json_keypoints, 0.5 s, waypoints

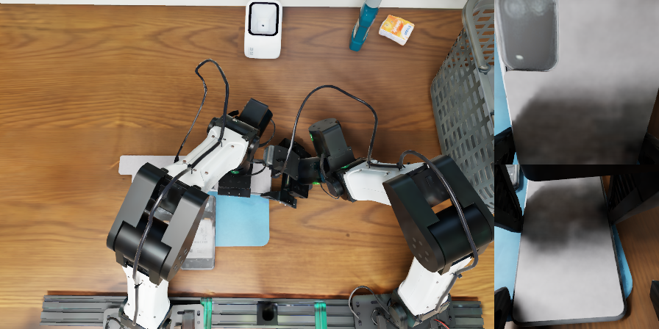R 302 0 17, 13 78 -61, 98 -17 -1, 93. L 306 71 16, 0 1 -100, 99 -14 0, 76. Camera 41 60 919, 31 -1 -95, -5 -100 0
{"right": {"points": [286.3, -93.6, 90.2, 246.9, 10.2, 17.6, 357.8, -9.6, 16.7]}, "left": {"points": [305.9, 69.3, 136.2, 353.0, 64.4, 16.1, 258.4, 77.4, 16.4]}}

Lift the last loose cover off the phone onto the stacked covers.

{"right": {"points": [285.1, -85.3, 95.5, 242.3, 19.5, 26.2, 354.5, 3.2, 25.0]}, "left": {"points": [307.5, 68.6, 133.2, 346.5, 64.1, 12.6, 265.1, 75.3, 13.9]}}
